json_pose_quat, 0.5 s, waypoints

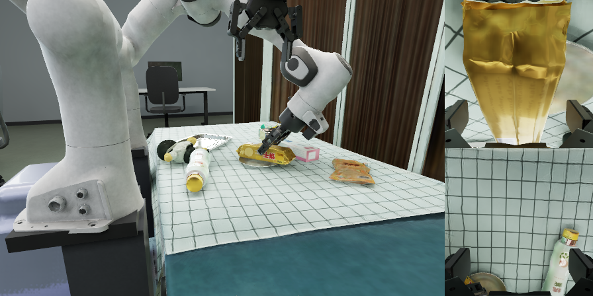R 325 -260 309, -3 -1 -100, -100 1 3, 85. L 444 -15 47, -42 46 -78, -74 -67 0, 85. Camera 105 -795 280, 23 94 -26, 97 -24 -1
{"right": {"position": [0.325, -0.260, 0.309], "rotation": [0.014, 0.703, -0.711, -0.008], "gripper": 0.085}, "left": {"position": [0.444, -0.015, 0.047], "rotation": [0.133, -0.862, 0.385, 0.302], "gripper": 0.085}}

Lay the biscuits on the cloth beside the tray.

{"left": {"position": [0.441, -0.011, 0.040], "rotation": [0.133, -0.862, 0.385, 0.301]}}
